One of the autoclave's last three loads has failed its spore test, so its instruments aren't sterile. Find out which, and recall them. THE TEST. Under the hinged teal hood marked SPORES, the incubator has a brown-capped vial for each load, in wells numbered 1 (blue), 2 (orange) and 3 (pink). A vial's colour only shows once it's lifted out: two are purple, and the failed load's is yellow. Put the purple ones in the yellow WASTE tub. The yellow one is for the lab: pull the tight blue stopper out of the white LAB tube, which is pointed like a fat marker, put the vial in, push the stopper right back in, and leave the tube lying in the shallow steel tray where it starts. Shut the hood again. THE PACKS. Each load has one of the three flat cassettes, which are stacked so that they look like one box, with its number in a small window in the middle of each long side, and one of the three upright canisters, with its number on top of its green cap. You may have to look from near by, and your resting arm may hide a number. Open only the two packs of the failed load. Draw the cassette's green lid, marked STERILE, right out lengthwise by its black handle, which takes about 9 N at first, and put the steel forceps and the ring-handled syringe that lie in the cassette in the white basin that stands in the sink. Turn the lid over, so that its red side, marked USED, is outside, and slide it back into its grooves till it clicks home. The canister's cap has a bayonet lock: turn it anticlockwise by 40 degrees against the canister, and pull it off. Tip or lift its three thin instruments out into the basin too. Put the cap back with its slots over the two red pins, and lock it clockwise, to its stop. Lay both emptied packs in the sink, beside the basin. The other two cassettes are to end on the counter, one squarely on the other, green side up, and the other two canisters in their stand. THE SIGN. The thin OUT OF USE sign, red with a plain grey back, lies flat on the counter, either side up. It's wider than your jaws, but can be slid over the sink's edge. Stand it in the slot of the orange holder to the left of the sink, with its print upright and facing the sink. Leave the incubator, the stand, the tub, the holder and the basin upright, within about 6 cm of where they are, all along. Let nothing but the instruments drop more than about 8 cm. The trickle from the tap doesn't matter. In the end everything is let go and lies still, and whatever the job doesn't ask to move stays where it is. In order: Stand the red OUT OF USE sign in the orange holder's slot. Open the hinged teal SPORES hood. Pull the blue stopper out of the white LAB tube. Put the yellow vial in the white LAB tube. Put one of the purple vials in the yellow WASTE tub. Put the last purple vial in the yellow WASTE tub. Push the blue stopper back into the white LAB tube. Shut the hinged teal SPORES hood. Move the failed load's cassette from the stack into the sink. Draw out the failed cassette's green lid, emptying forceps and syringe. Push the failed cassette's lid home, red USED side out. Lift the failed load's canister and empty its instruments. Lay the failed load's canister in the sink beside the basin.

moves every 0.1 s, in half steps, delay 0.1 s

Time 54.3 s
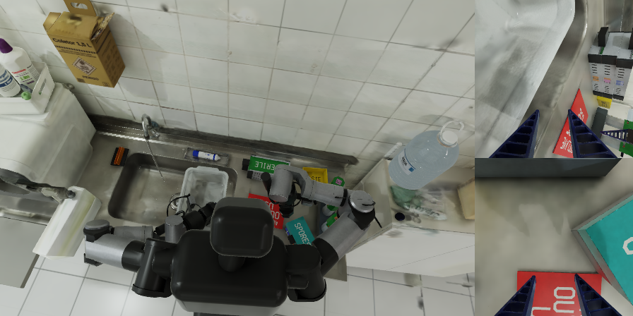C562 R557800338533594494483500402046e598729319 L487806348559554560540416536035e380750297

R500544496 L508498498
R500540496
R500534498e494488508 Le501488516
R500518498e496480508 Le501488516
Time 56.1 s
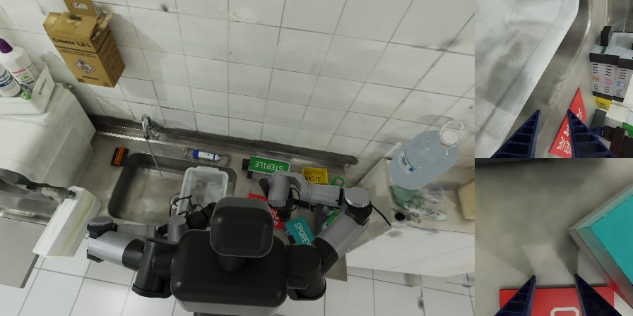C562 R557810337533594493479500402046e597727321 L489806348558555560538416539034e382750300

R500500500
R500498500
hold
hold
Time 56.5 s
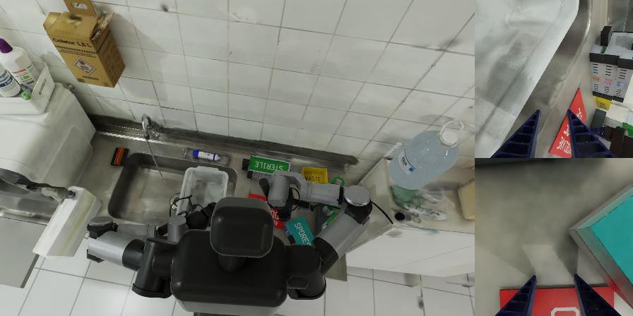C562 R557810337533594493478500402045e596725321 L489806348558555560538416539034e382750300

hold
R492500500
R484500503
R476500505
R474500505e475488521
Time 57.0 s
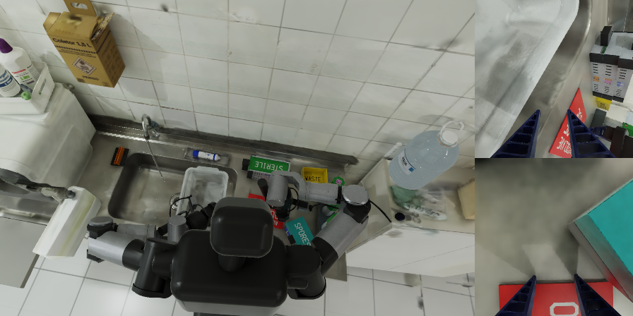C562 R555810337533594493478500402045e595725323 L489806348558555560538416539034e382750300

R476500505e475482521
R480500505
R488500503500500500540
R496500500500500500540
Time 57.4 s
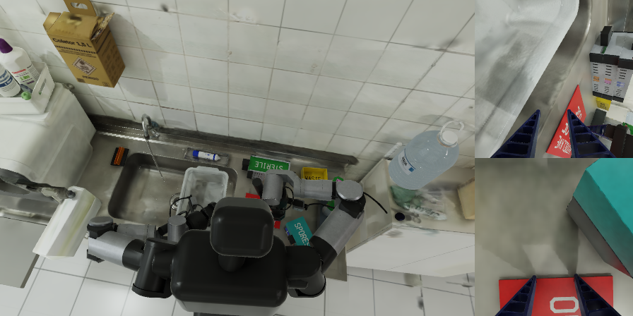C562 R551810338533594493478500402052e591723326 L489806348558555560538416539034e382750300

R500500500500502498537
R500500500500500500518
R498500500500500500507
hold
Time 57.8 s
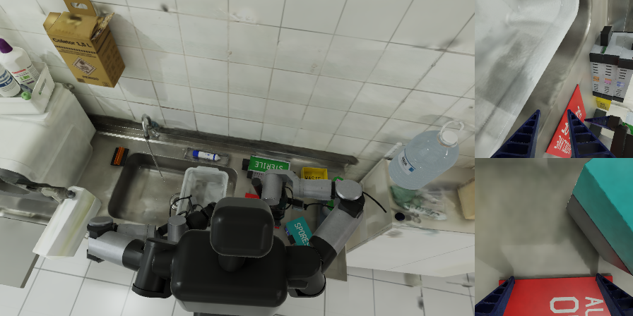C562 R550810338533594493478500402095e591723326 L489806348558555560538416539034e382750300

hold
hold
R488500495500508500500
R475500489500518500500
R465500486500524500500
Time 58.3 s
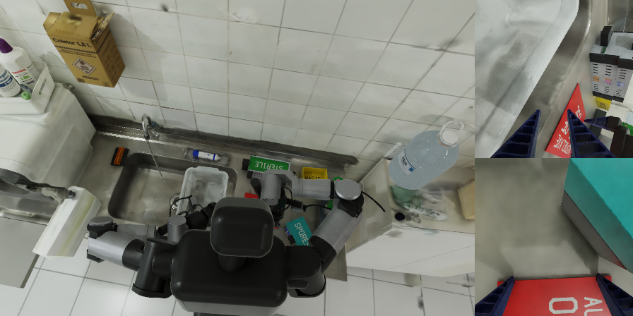C562 R549810337533594491473500404096e589724327 L489806348558555560538416539034e382750300

R461500486500526500500e471490520
R457498488500526500500e469486520
R459498492500528500500
R457500492500528500500
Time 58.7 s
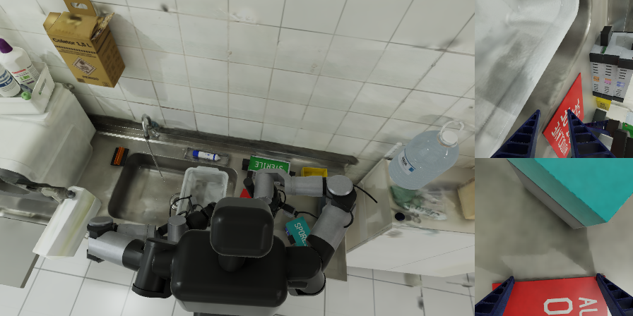C562 R541810334531594484455500411096e584723331 L489806348558555560538416539034e382750300

R456500495502528500500
R456500497500528502500
R456500499500528502500e471492514
R454500503500528500500e467490514
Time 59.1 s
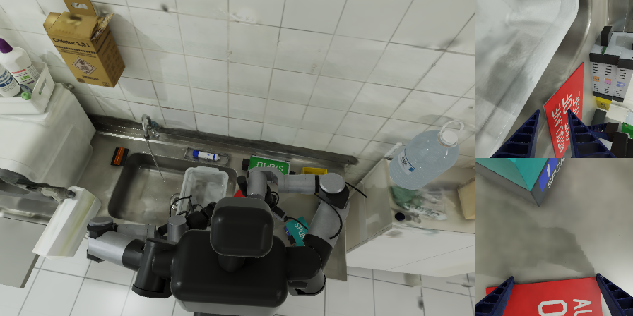C562 R532810332526594478437500422096e578725333 L489806348558555560538416539034e382750300

R456498505500526498500
R456500506500528500500
R454500509502528502500
R455500511502528502500
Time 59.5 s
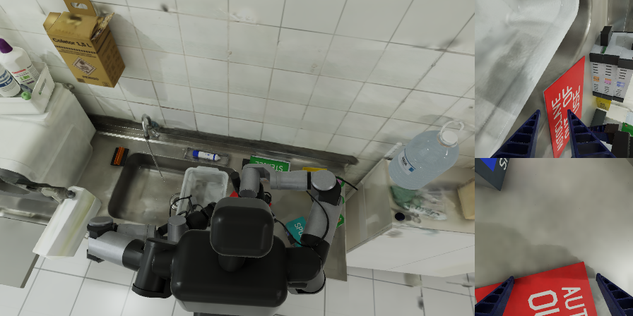C562 R523810333522594473422500437096e571725336 L489806348558555560538416539034e382750300

R455498513500528500500
R465498512500524500500
R473500512500518500500
R488480499500510502500
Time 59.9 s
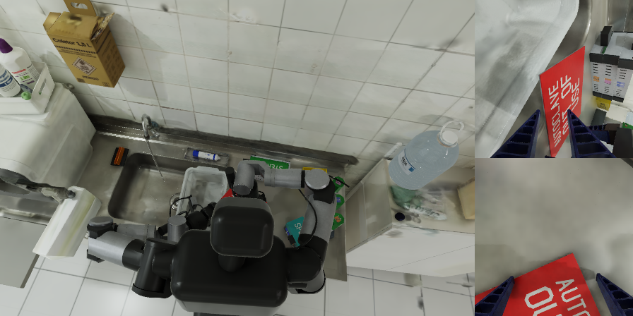C562 R515810335517594470412500452096e567725337 L489806348558555560538416539034e382750300

R501460490e510462499
R534440468492484494477e512448499
R559432449483470485477
R565440448481468483460
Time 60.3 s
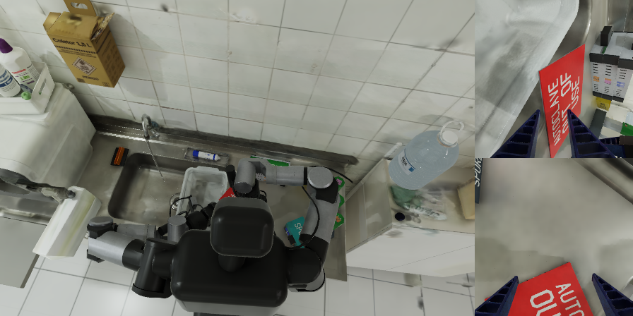C562 R518801330521592466414500448081e568719337 L489806348558555560538416539034e382750300

R560452455481468487466
R542468470485478491468e496456496
R525480481492488494484e492452496
R516490495498494496494
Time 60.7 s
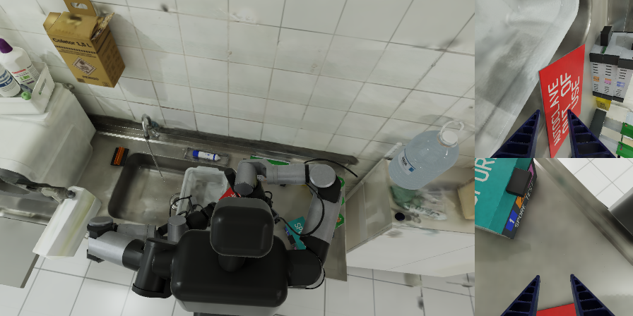C562 R529792321535585460426499433034e568713337 L489806348558555560538416539034e382750300

R506498498
hold
hold
R508502494498498496500 L504504500498490500500
R513504487496496494500 L508508500498480500500
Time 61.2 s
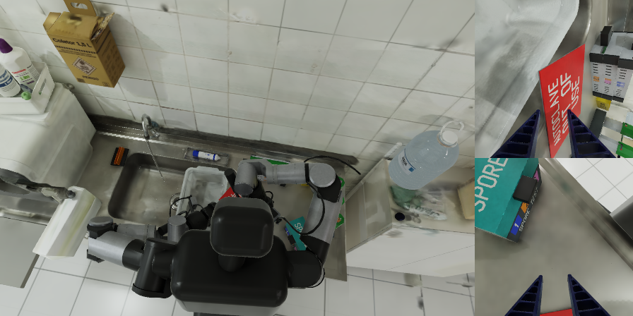C562 R530791321537584460427500432031e567710337 L488806348557555561538416540034e383752300

R517508481496492494494 L516510497498474500500
R523510477494490492494e486482501 L516512499496472500500
R526512472491488490491e482480501 L516512505496478500500
R528510472493488490494 L511514515498482500500
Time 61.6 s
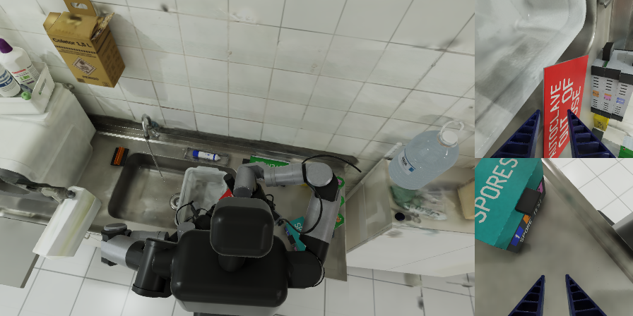C562 R534793317543580459431500428024e566709337 L491808349545556570530417547034e391765298

R528512468491488490492 L507514520500484500500
R528512470491488490495 L507514520500484500500
R530512470491486490492e480496503 L507512518500486500500
R530512470491486490495e478496503 L507510516500488500500e533532478
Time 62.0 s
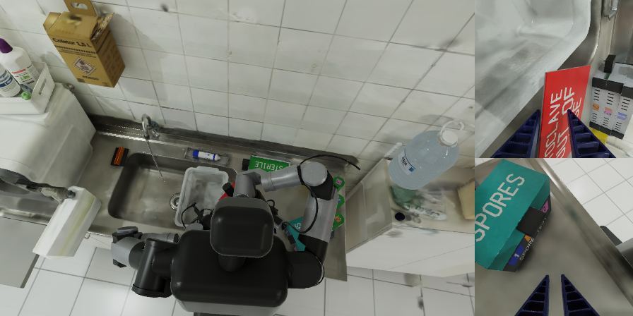C562 R540795311552574458437500422015e563710338 L493810353536556574525417550034e398773297

R528510472493488490495 L503500510500492500486e519522475
R525510475493490490500 L498492506502496498486
R521510479494492492500 L498482506504500498484
R517508483496492494500 L498480506504500498491
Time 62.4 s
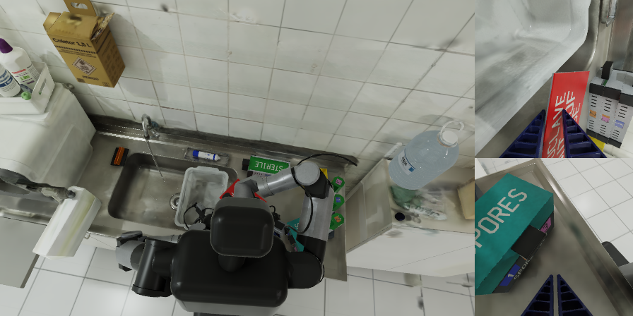C562 R545797305560569459444500417007e560710338 L493810355533555577522416550020e402776294

R510504491498496498500 L497478510508500496490e497504478
R504502496 L495478514512498495491e494504472
L493484514510498495486
L493484514510500495488
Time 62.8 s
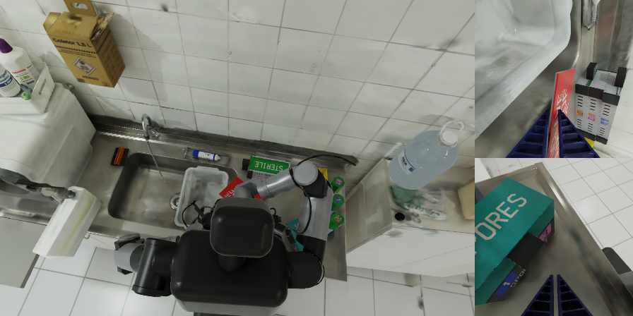C562 R547798304562567460446500416007e559712339 L492804357535548580519412544012e401776291

L491484515510498495491
L491484515510498495493e493500482
L491480515510498497495
L489480515510498497500
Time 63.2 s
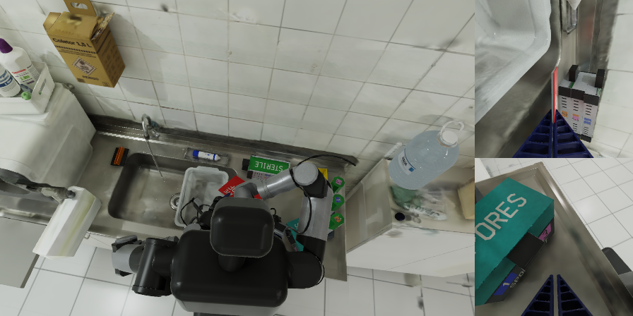C562 R547798304562567460446500416007e559712339 L491799361536540584515408537003e399776290

L493478514510498495500
L495480512510500495500
L496490506
hold
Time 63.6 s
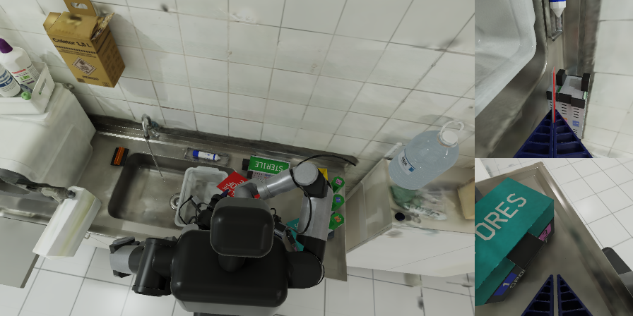C562 R547798304562567460446500416007e559712339 L490795363537533587513406531003e397774289

hold
hold
R514504507 L484494509504510506498
R529508514 L469488516509520512498
R537504516 L440470529517536521498
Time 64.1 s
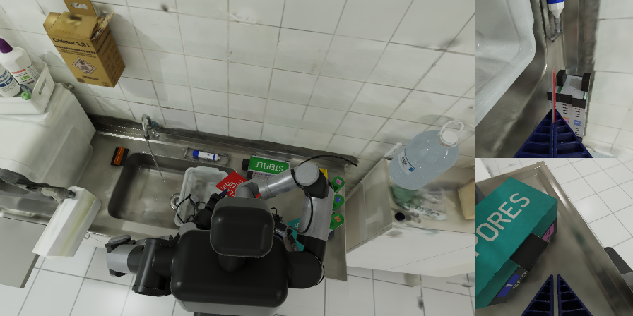C562 R549799305562567460446500416007e561711338 L488795364540533586517406528003e392768290

R541498516 L422462537522550529498
R527484509 L400458544522552537498
R510472501 L390462544520548539498
R510454505502500504500 L382466541514536537498e473396453
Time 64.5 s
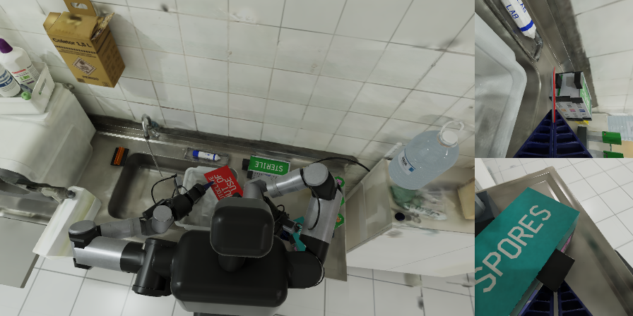C562 R555797307562567459445500416007e568709336 L472787370562532571542409504003e374736292

R516440507504500508500 L374474535506524538498e485440445
R527438511506500508500 L372472531504514538498
R533442512504498508500 L366470532502508536498
R543450516504498508500 L371474525498502534498
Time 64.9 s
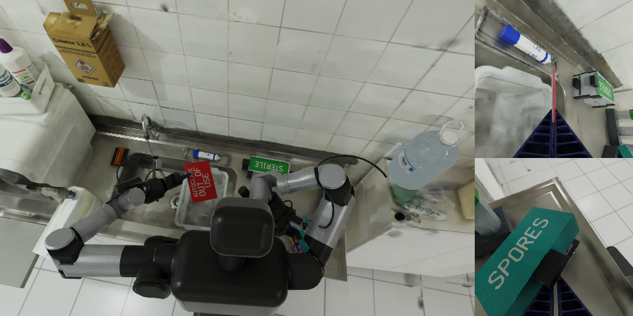C562 R559786309558571461445500416007e577700331 L447781377564546561564424491003e371720283

R547458519506500508500 L371476523496496534498e505434486
R553468521506500508500 L373476519496494534498e505450486
R557476523504500506500 L371476517496492534498
R551488521504500506500 L371476519496492534498
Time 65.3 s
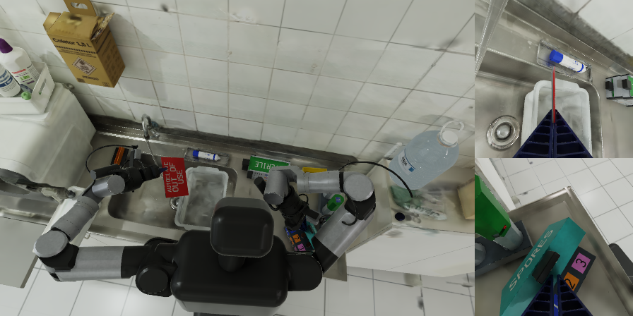C562 R570778313554576464446499416006e590694321 L421777380549563560581442494003e371710280

R545496519504500506500 L373474521496492532498
R537500514 L376474531496494532498
R529500510502502502500 L378476539496496534498
R498494498 L383480553494500534498
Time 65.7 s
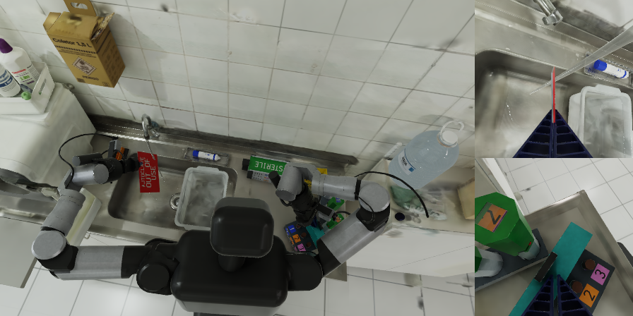C562 R578777317552579467446500416006e597694313 L395772385530575559593464499003e373705282

R469488488 L387482563494504534498
R435482516502498506506 L390486574494506534498
R413478547507500510506 L392492576492506533498
R406478571511502513521 L402494570492504531498
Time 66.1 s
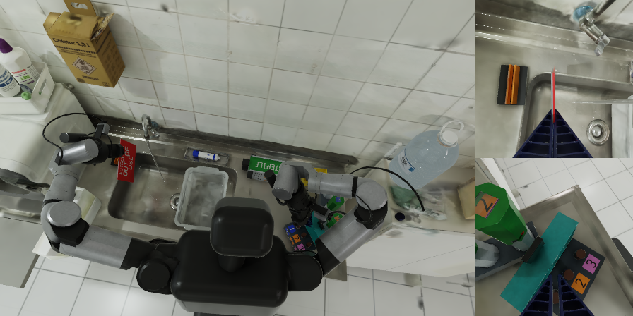C562 R570775318549580467445499416010e594693316 L373769399513583554599488494003e380697300

R408480579511502513518 L413496559493504526498
R422482571509502512521 L442496541497502516498
R435484560507500512513 L459496526499500510498
R454488543504500508511 L479498511500500506498
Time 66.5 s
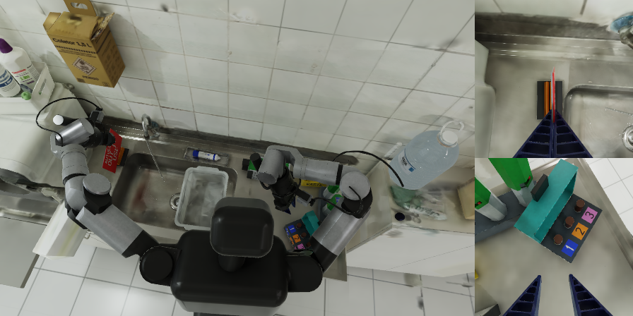C562 R553771332542586472444500417037e583691323 L360768410502587550600503491003e390700319

R468490528504502506506 L490498505
R485494513
R492498504
R496498500
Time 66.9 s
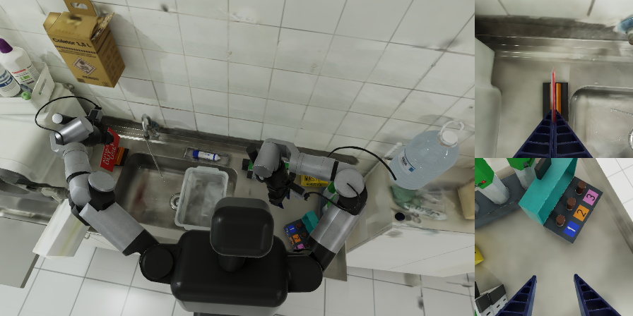C562 R548770337539588474444500417045e580691325 L358768411501587550599504491003e391702322

hold
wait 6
L500506498
L502514496
L502522496
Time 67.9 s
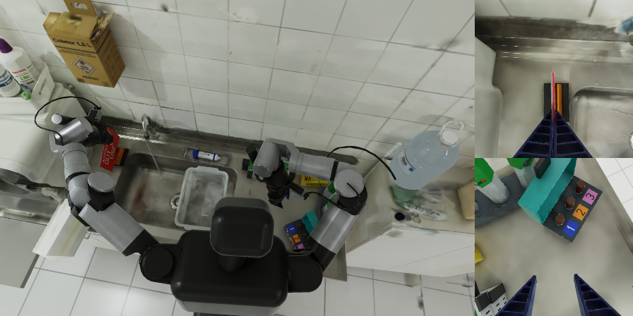C562 R548770337539588474444500417045e580691325 L358769411500586551600505491003e391701321

L502524498
L502526498
L504526500
L504530498
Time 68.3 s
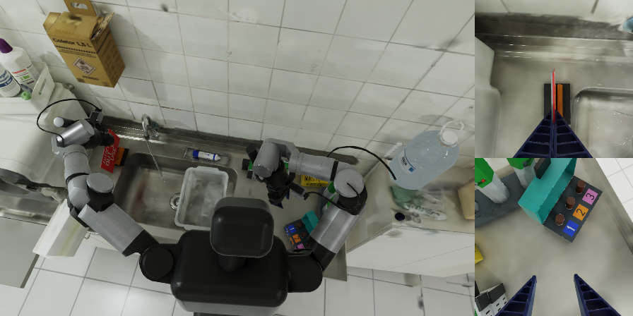C562 R548770337539588474444500417045e580691325 L357772411500585552600505492003e390702321

L504534498494502500498
L504534500494502500498
L504530502
L504528504498502498498
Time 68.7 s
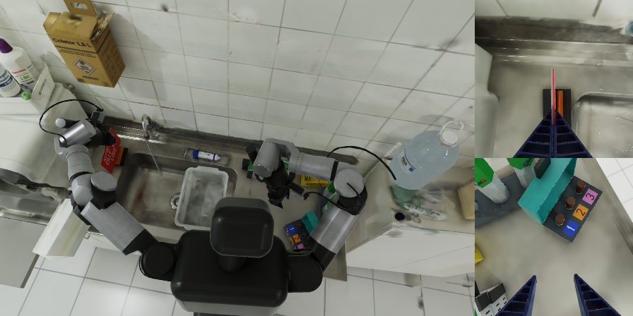C562 R548770337539588474444500417045e580691325 L357774414500585553600505491003e391705323

L504528506500502498498
L504528504502500500498
L506528506502500500498
L506528502500502498498
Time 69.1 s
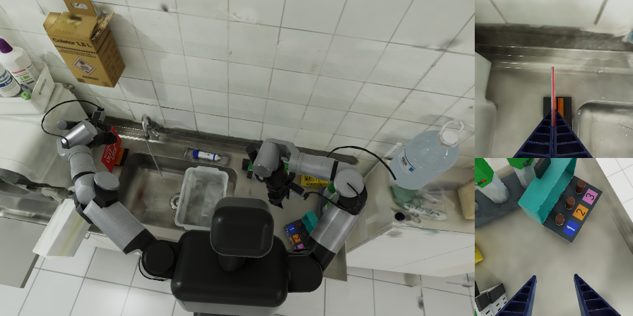C562 R548770337539588474444500417045e580691325 L357776417501582557600505492003e392708324

L506528504502502500498
L500500500500500500498
L500500500500500500498
L500496508
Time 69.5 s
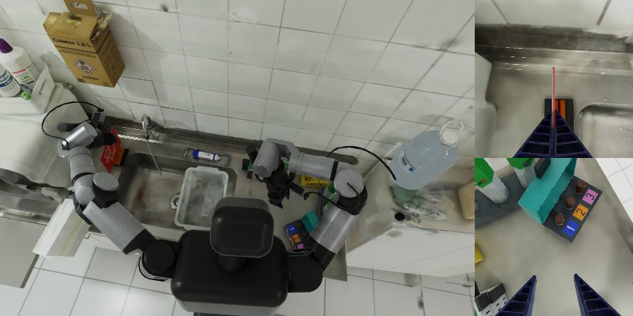C562 R548770337539588474444500417045e580691325 L357776418500581559600505492003e391708324

L504506502
L504504498
L504504500
hold
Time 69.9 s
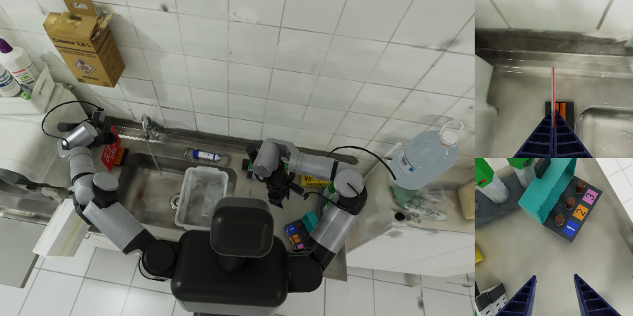C562 R548770337539588474444500417045e580691325 L357776419500580559600506492003e391708324

hold
L504502500
L504502500
hold
